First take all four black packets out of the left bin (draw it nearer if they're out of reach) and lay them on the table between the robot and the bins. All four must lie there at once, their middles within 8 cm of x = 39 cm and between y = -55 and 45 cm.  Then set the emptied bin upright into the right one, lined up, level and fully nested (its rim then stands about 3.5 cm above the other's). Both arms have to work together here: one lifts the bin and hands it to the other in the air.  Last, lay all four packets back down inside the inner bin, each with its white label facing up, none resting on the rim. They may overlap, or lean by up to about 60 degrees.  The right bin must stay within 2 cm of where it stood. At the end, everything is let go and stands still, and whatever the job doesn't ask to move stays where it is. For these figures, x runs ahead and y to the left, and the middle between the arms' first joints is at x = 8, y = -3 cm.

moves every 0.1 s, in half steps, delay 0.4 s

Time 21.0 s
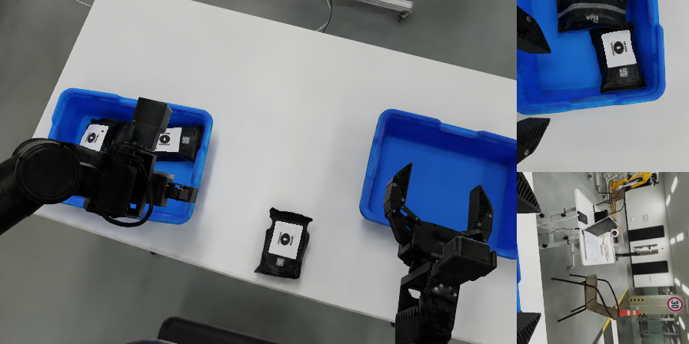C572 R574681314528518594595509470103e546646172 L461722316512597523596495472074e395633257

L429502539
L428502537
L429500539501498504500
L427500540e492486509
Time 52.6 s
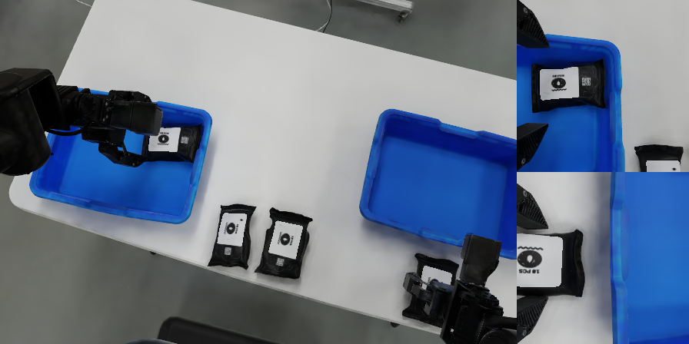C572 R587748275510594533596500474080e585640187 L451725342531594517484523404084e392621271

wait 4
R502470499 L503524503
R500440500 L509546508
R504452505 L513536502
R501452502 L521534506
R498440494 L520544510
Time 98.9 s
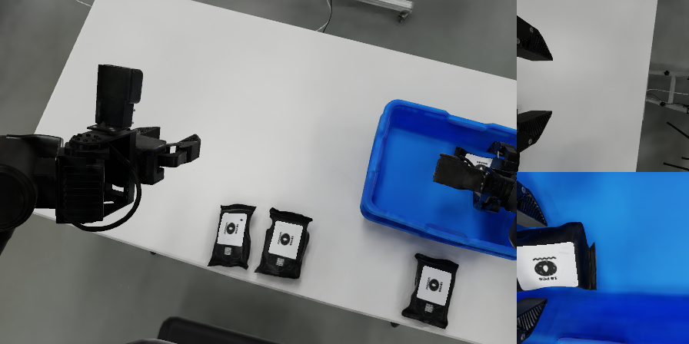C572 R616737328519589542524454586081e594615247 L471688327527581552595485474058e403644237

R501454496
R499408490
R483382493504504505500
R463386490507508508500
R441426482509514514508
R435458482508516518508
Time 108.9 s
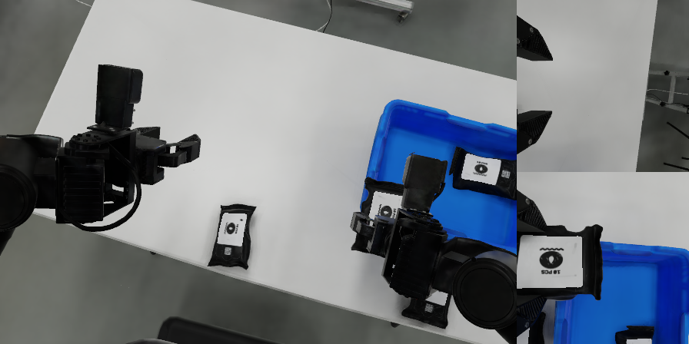C572 R559713298508593536597500477065e605623215 L471688327527581552595485474058e403644237

R582496523501504497490
R582494523
R578494524
R580494523
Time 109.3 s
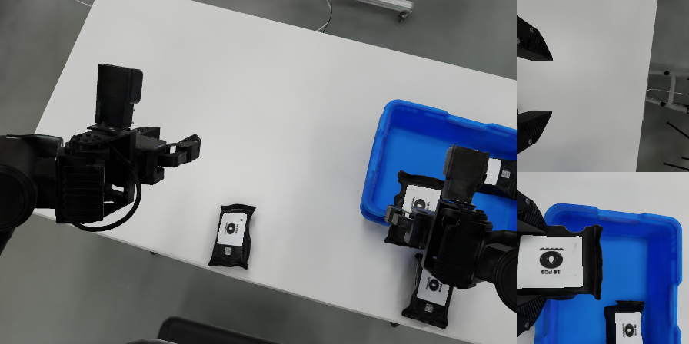C572 R573714301509593536597500476065e608619213 L471688327527581552595485474058e403644237

R580494523
R581496521502504499490
R582496523
R577510520
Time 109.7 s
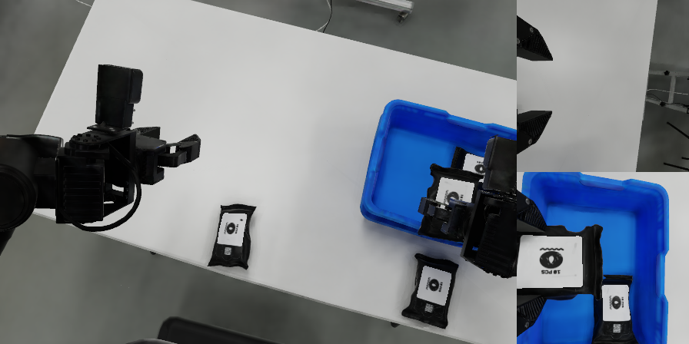C572 R588714304509593535597500475065e611615214 L471688327527581552595485474058e403644237

R572520520
R551544512
R533560510
R512564504e470538519
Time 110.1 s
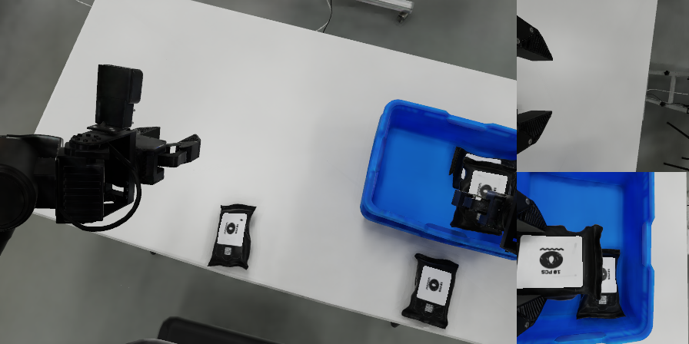C572 R602714307509593536597500474065e612613215 L471688327527581552595485474058e403644237

R503556501e473534513
R497548499
R499528498
R499522498
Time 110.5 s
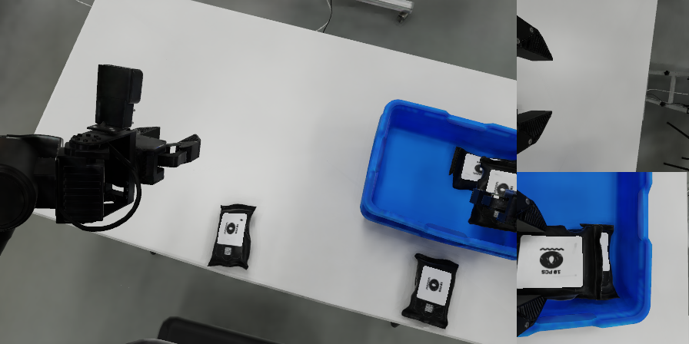C572 R612723310510593536597499474065e609616219 L471688327527581552595485474058e403644237

R501524502
R499526498
R497520499
R498516501
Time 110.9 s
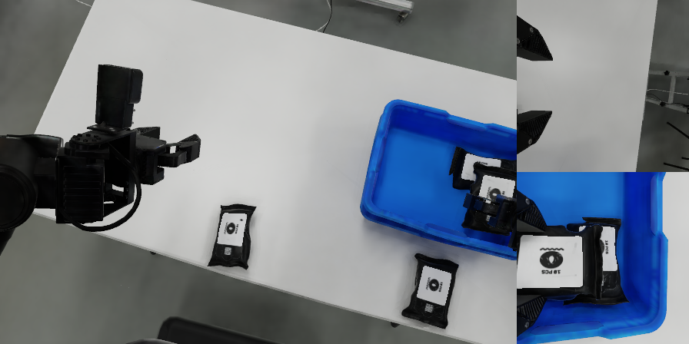C572 R612731310510593536596500473065e605620222 L471688327527581552595485474058e403644237

R500518500
R500518500
R500516500
R498508501500500500514
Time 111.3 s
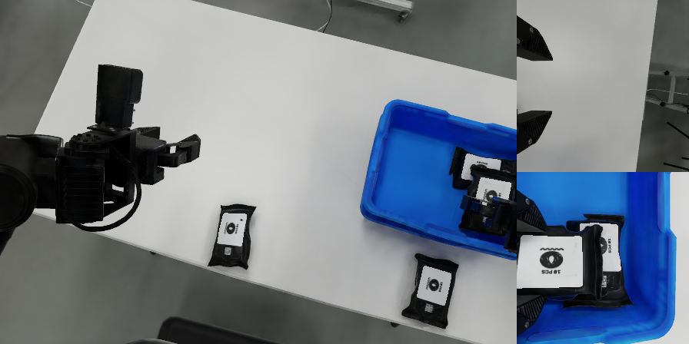C572 R612735310510593536596500473065e603622223 L471688327527581552595485474058e403644237

R500504500500500500512
R501502502500500500510
hold
hold
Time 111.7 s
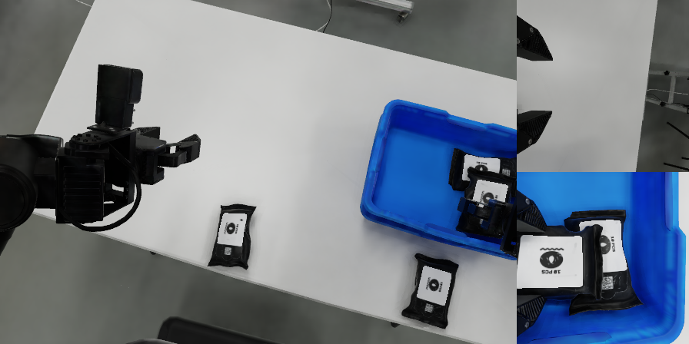C572 R612738310510593536596500473065e602623224 L471688327527581552595485474058e403644237

hold
hold
R499450496
R497402491
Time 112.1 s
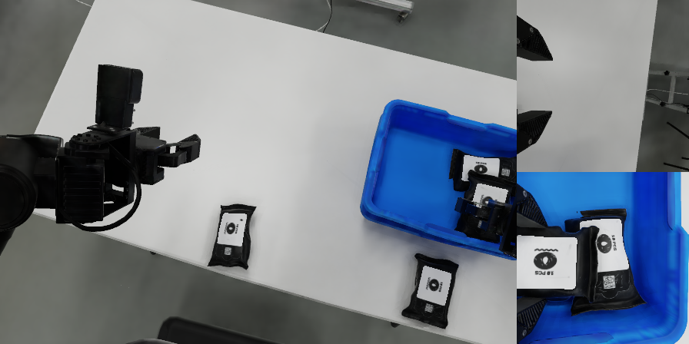C572 R612738310510593536596500473076e602623224 L471688327527581552595485474058e403644237

R493384479
R483392463
R470434445500500500510
R469466441502502499510
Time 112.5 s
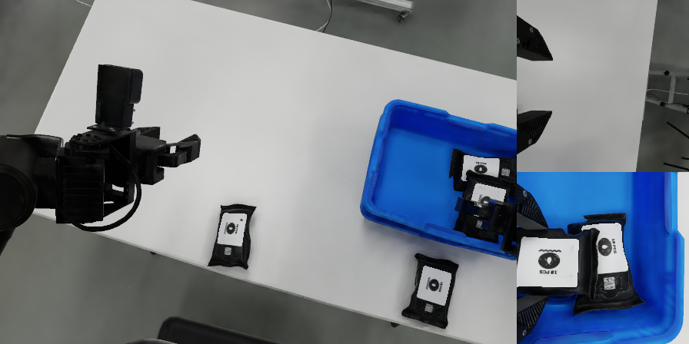C572 R611733309510593535596500473076e604621222 L471688327527581552595485474058e403644237

R461494429498502501508
R461500429
R462506431
R461510429e503490454
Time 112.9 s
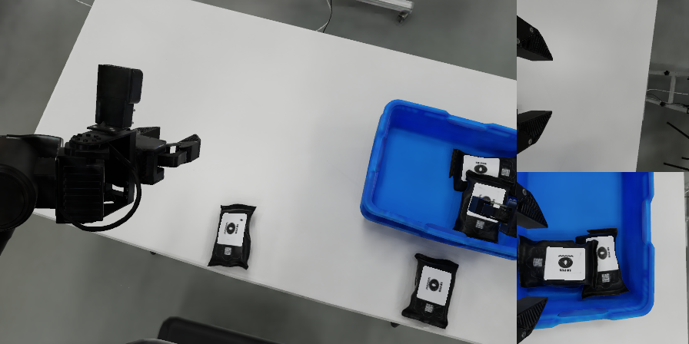C572 R608714302511592537596500472080e614611210 L471688327527581552595485474058e403644237

R460516427498502501500e500494458
R461520429
R461522429
R460526427
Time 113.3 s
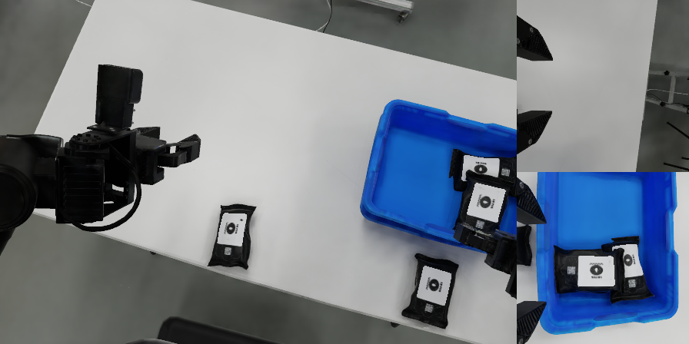C572 R600714290511592537596500471085e616607201 L471688327527581552595485474058e403644237

R473518452
R477518457496502499500
R481514462
R472520455
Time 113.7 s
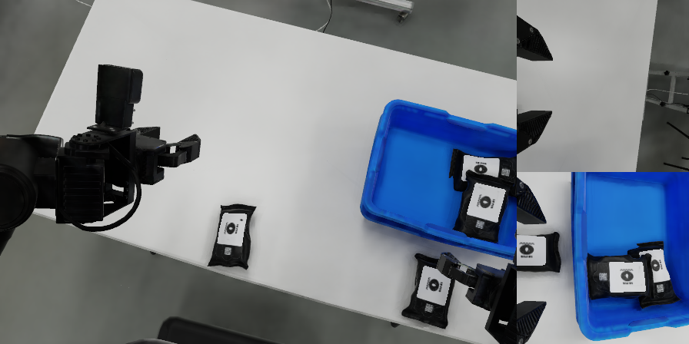C572 R593717278512592537595500470085e616606194 L471688327527581552595485474058e403644237

R483512470
R490510476
R490508478
R487510475
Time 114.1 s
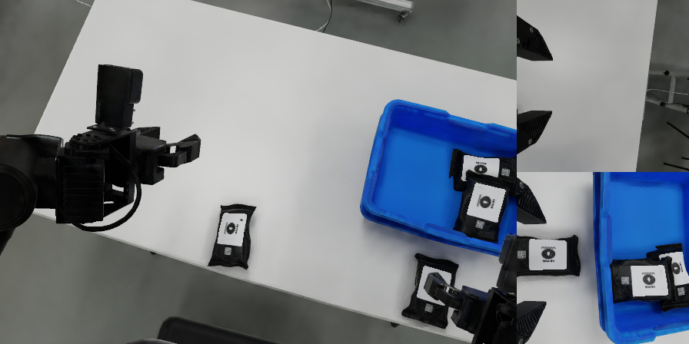C572 R589720270512592536595499469085e616606191 L471688327527581552595485474058e403644237

R488508479
R492506482
R492508482
R492508482
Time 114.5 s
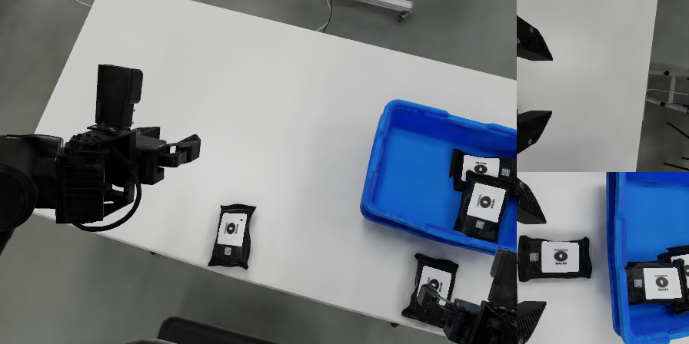C572 R586722266512592536595499469085e616606190 L471688327527581552595485474058e403644237

R492506482
R492504488
R496502493
R499500496
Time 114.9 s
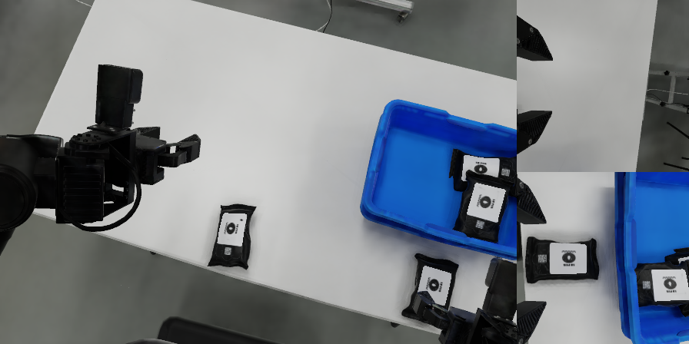C572 R585723264512593536595499469085e615607189 L471688327527581552595485474058e403644237

R499500496
R499502496
hold
hold
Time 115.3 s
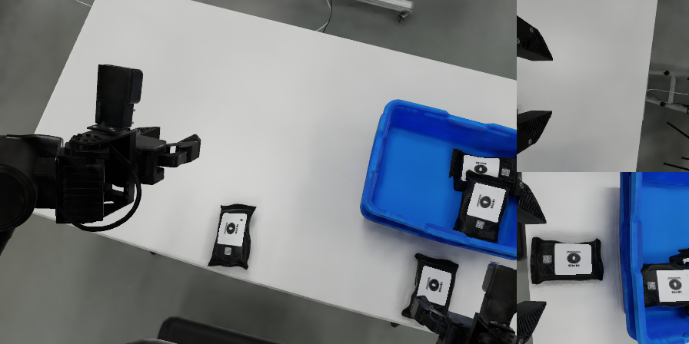C572 R584723262512593536595499469085e615607189 L471688327527581552595485474058e403644237

R501526510
R505550520
R505562528
R508562529
R507558527
R506548523
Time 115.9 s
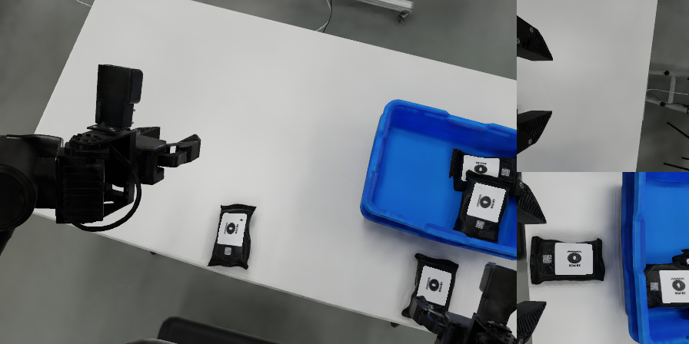C572 R584727262512593535595499469085e614610189 L471688327527581552595485474058e403644237

R505538521
R503520514
R504518511
R504520511
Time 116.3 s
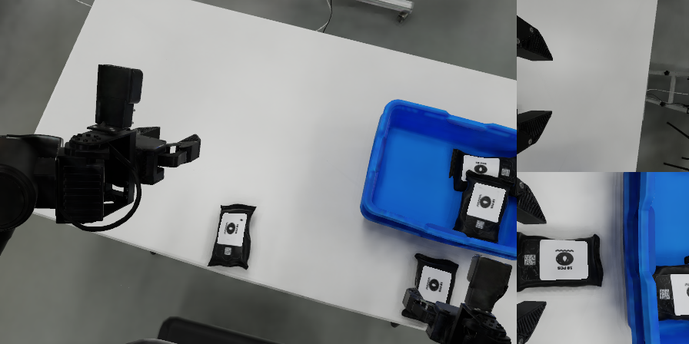C572 R585739267512593535595499469085e609619192 L471688327527581552595485474058e403644237

R503520509
R501514510
R501514510
R501514510
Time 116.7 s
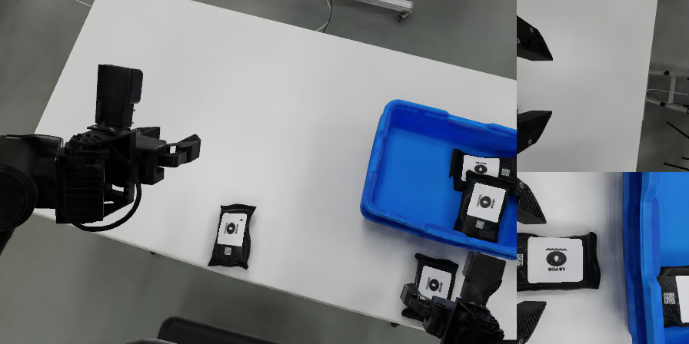C572 R586744269512593535595499469085e606623194 L471688327527581552595485474058e403644237

R503514508
R503510508
R502504506
R500500506
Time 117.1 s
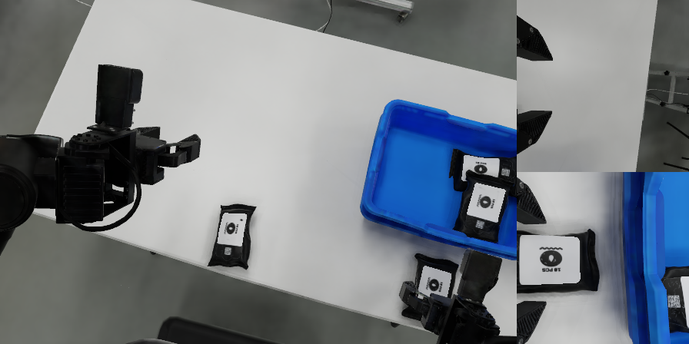C572 R586747270512593535595499469085e605625196 L471688327527581552595485474058e403644237

R499500504501500502460
R499500504501500502460
R501500504500500500460
R503500503500500500460
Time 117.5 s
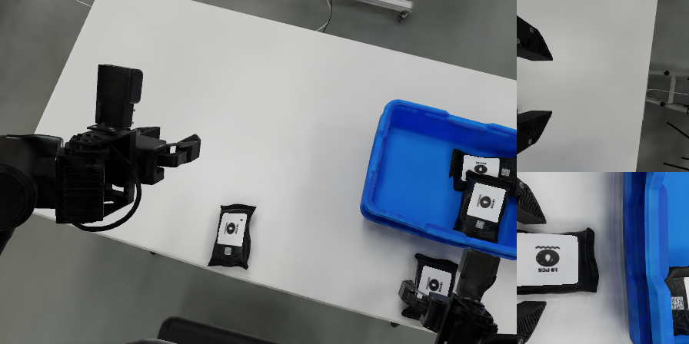C572 R587749271512593535595499469085e604627196 L471688327527581552595485474058e403644237

R503502501500500500460
R500502500500500500460
R499452496500500500460
R497404492
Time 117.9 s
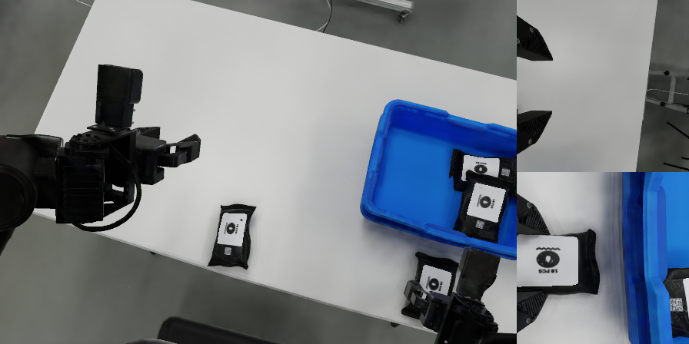C572 R586749271512593535595500469059e604626196 L471688327527581552595485474058e403644237

R498378494
R495380491
R498384505
R501388523
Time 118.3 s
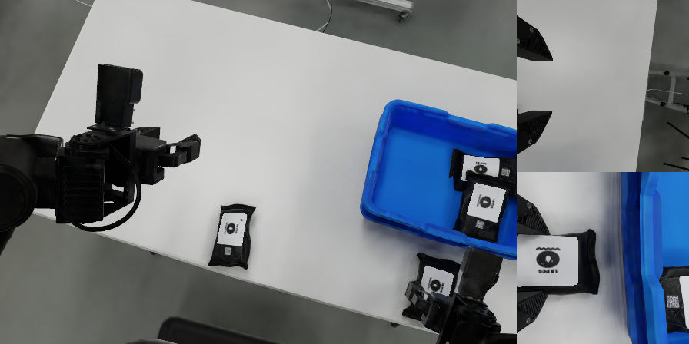C572 R586743271512593535595499468059e606623195 L471688327527581552595485474058e403644237

R503430527
R502472518
R496496501
R496496501
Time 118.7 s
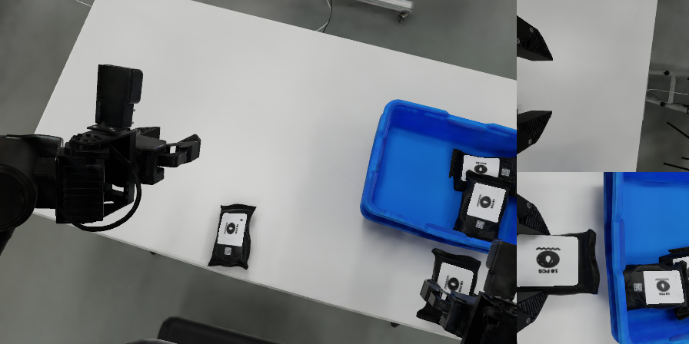C572 R586721270512593534595500468059e615609192 L471688327527581552595485474058e403644237

R498496501
hold
hold
R502494531
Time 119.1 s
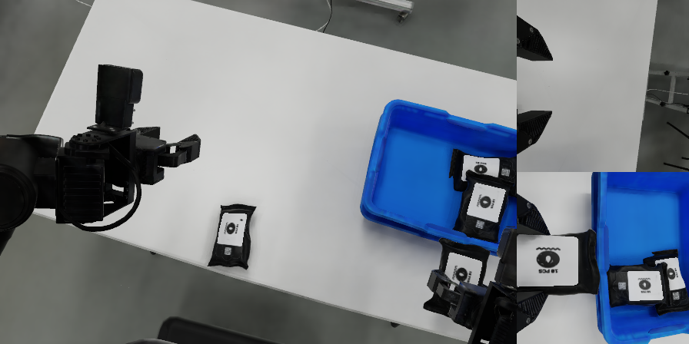C572 R586715272512593535595500469059e617605192 L471688327527581552595485474058e403644237

R507490559500498500490
R515488581
R517492581
R515496580504498499490
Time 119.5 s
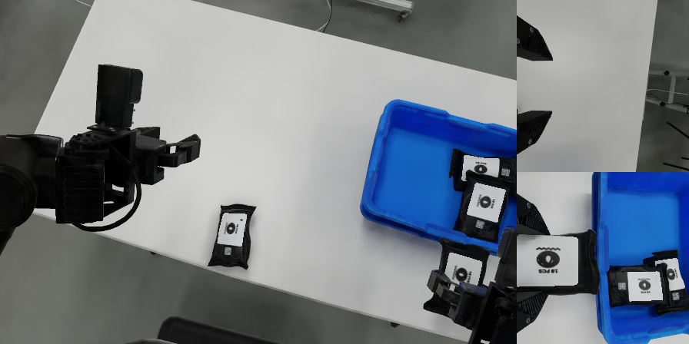C572 R586715273512593535595500469059e616605193 L471688327527581552595485474058e403644237

R513496580
R513494580
R513494582
R513496582
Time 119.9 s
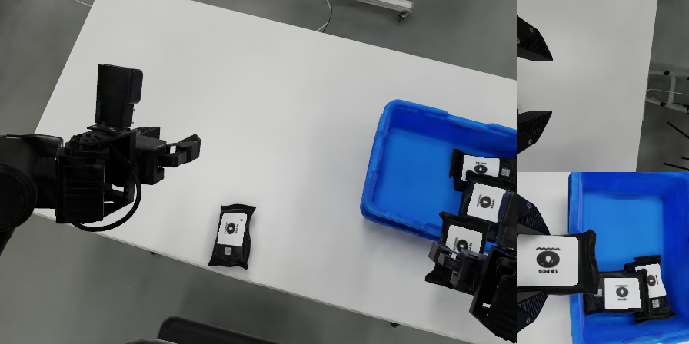C572 R588714286511593535596500471059e614611199 L471688327527581552595485474058e403644237

R513498580502498499490
R512512572
R511526568
R506546549
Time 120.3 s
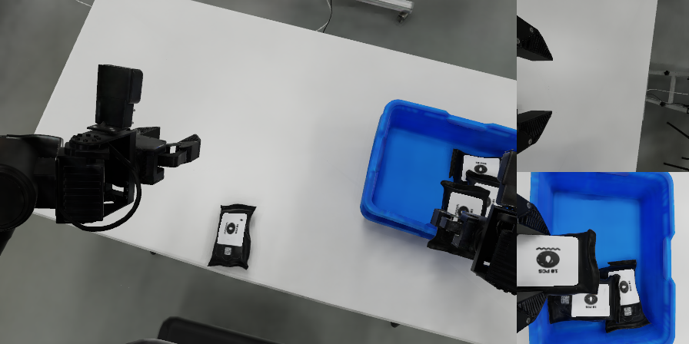C572 R590714300511593535596499471059e611616209 L471688327527581552595485474058e403644237

R503560533
R503566514
R501558502
R499546498
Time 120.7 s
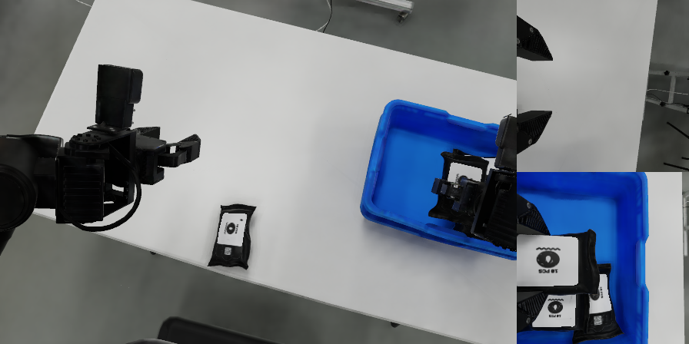C572 R593717314511592537596499473059e606621219 L471688327527581552595485474058e403644237

R499528498
R499524496e484516503
R500524500
R496526495
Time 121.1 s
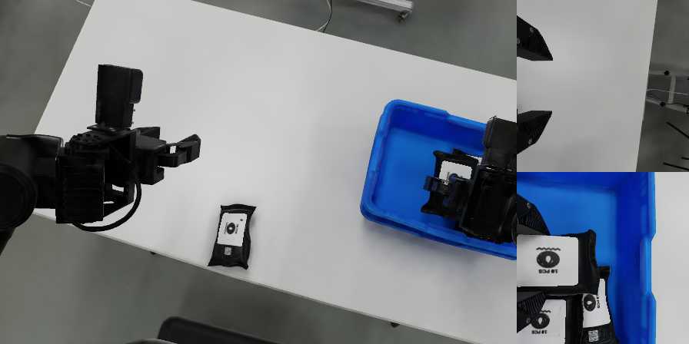C572 R593728317511592537596499472059e600625225 L471688327527581552595485474058e403644237

R498522494
R501520496
R498522494
R499520496
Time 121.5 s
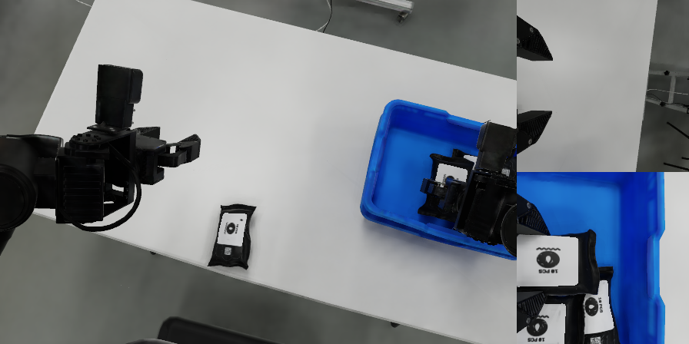C572 R593733318511592537596499473059e597627226 L471688327527581552595485474058e403644237

R499518496
R501512496498498501514
R501508496498498501512
R503504497499500498509
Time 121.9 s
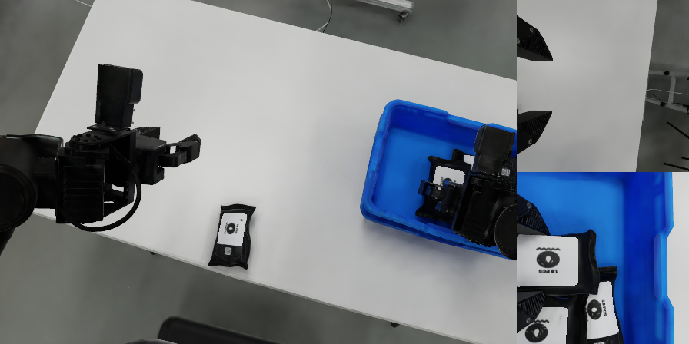C572 R593736318511592537596500472059e596628227 L471688327527581552595485474058e403644237

hold
hold
R499504496
R499504496
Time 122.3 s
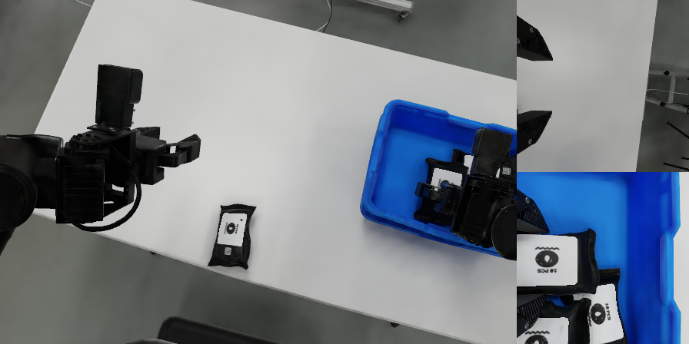C572 R593738317510593536596500473068e595629228 L471688327527581552595485474058e403644237

R499502496
hold
hold
hold
R499452496
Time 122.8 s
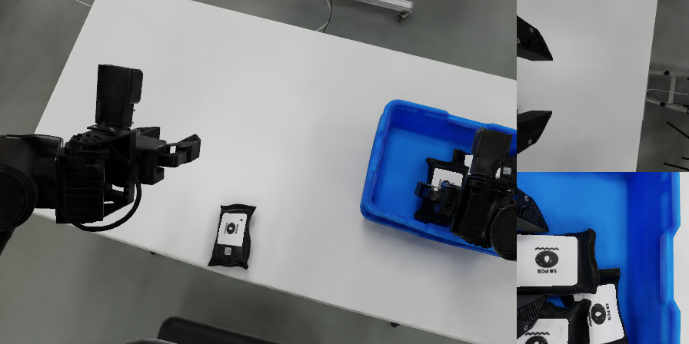C572 R593738317511593536596499473069e595629228 L471688327527581552595485474058e403644237

R497404491
R483382493
R466390486
R441432482503496501516
R435468484503494501516
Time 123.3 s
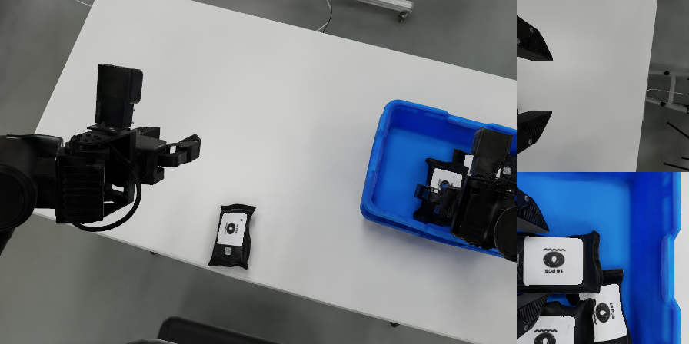C572 R592733315511593535596499473069e597628225 L471688327527581552595485474058e403644237

R427492478501496502513
R427496483501496502505
R422500482
R424500482e473532490
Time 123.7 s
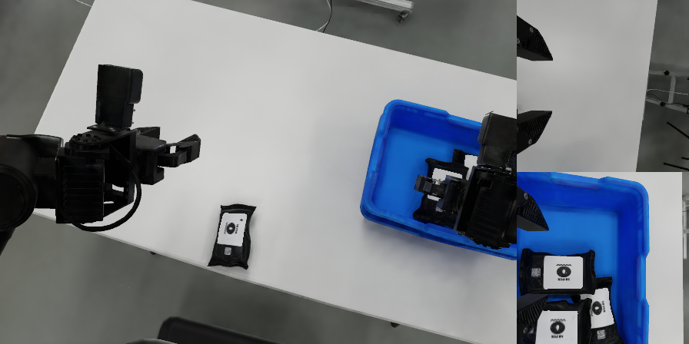C572 R585715313511592537596499473076e604624219 L471688327527581552595485474058e403644237

R421500480501496502500e471532489
R422498482
R424498482501496502500
R423500480
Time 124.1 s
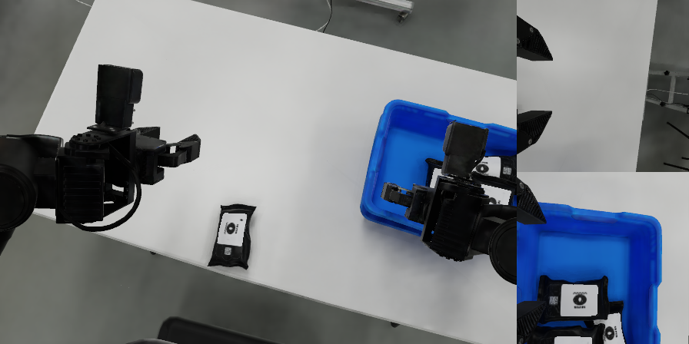C572 R571714309511592537597499475085e601627217 L471688327527581552595485474058e403644237

R423504480501496502500
R422504482
R423506480500496500500
R421506480
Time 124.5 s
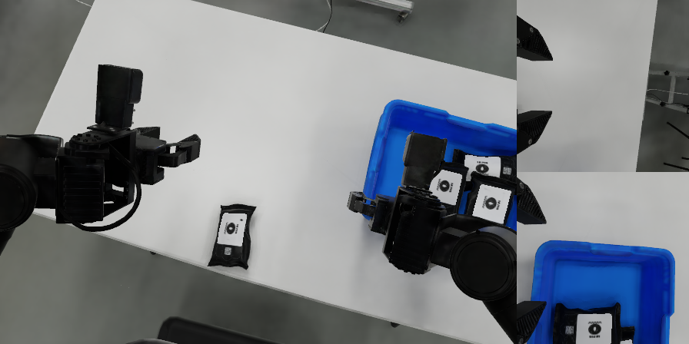C572 R557713306510592538597499477085e596633215 L471688327527581552595485474058e403644237

R421508480501496502500
R421510480
R425512479501496502500
R423514480
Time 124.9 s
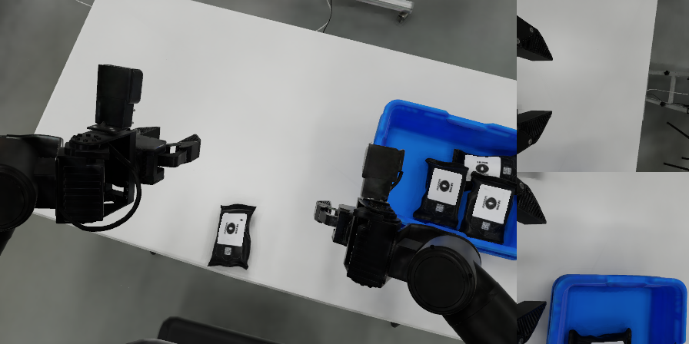C572 R543714302509592538598499479085e590637215 L471688327527581552595485474058e403644237

R428516480500496500500
R427516478
R427518478498496501500e445524493
R425518479e442524492
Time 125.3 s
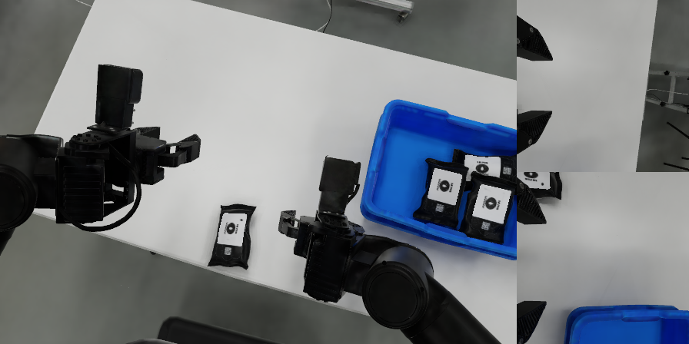C572 R528716299508592539598500481085e582642215 L471688327527581552595485474058e403644237

R428518480499498503500
R430516480
R434516480500496500500
R441514482
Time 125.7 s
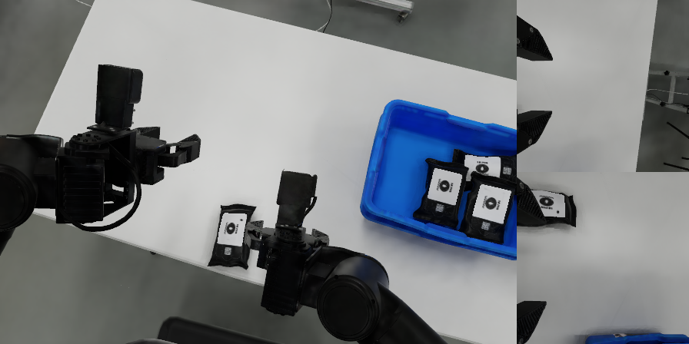C572 R514719295507591540599499484085e573646215 L471688327527581552595485474058e403644237

R455512486
R474508492
R481506494
R479506494
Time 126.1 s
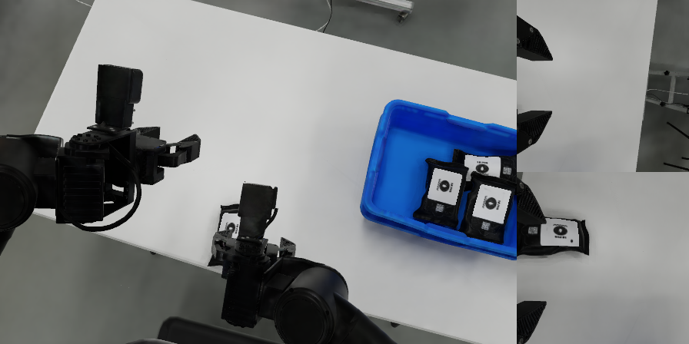C572 R501722292506591540599500485085e564649215 L471688327527581552595485474058e403644237

R477506493
R481504494500498500500
R485504494e497498510
R485504494e498498511
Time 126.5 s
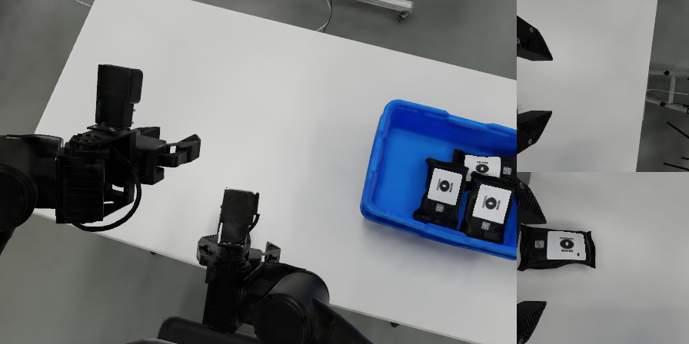C572 R495723290506591540599500486085e559650215 L471688327527581552595485474058e403644237

R487504500
R488502502
R492500501
R497500503
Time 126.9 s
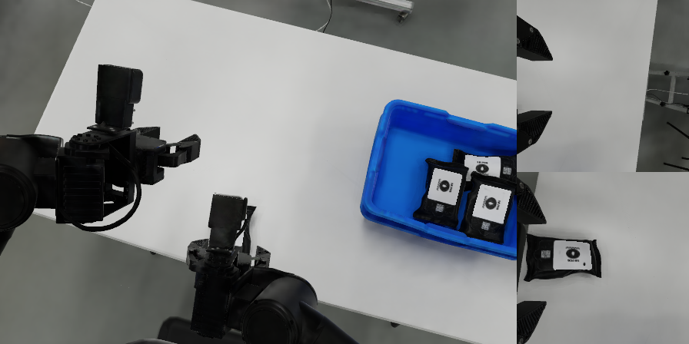C572 R491724288506591540599500486085e557650216 L471688327527581552595485474058e403644237

hold
hold
hold
hold
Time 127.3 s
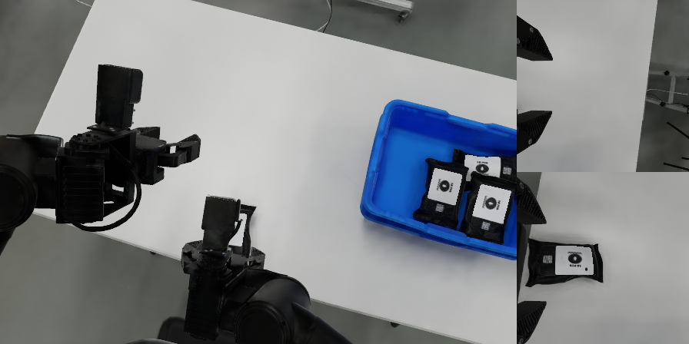C572 R489725288506591540599500486085e556650217 L471688327527581552595485474058e403644237

R505524513502498506500
R508550523502500512500
R519564525501502508500
R516564528501502508500
R510556528
R508548525
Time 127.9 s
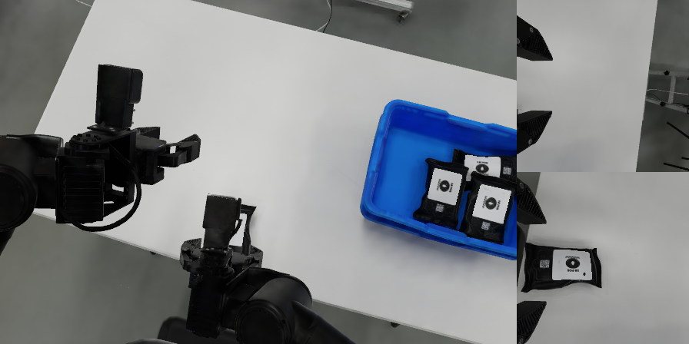C572 R488728290502591541599504487085e556650217 L471688327527581552595485474058e403644237

R500536519
R499520511
R501516508e497494522
R499518511e496494525
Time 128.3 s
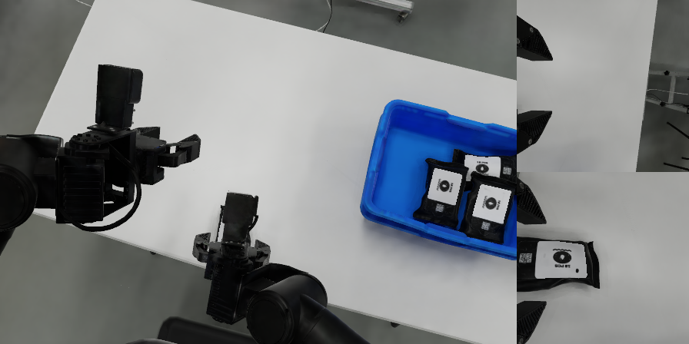C572 R490740295497591542599509487085e555650219 L471688327527581552595485474058e403644237

R502518512
R499516509
R500514506
R500514506
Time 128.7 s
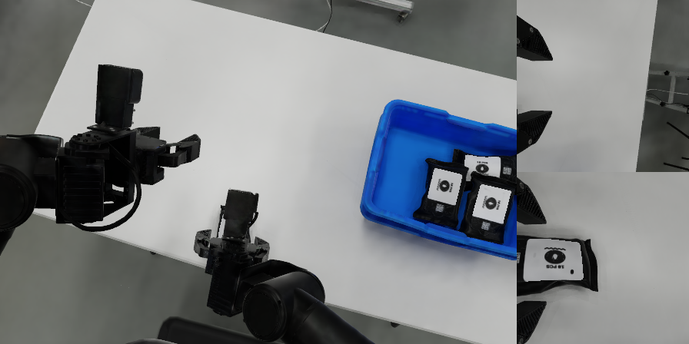C572 R490745297498591541599509486085e552649222 L471688327527581552595485474058e403644237

R501514508
R500512506
R499504504
Re504496511
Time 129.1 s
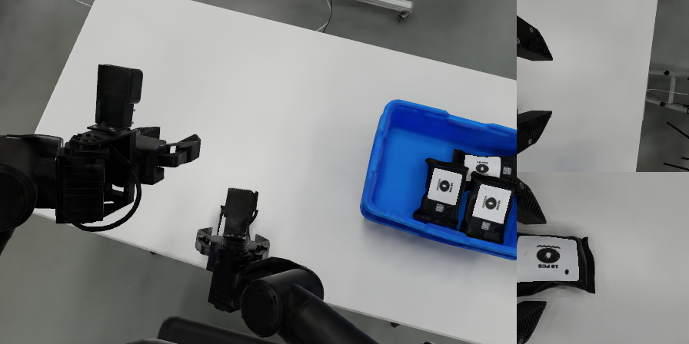C572 R490748299498591542599509486085e550648225 L471688327527581552595485474058e403644237

R500500500500500500460e506496511
R505502502501498497460
R506502500499500498460
R504502499498500501460
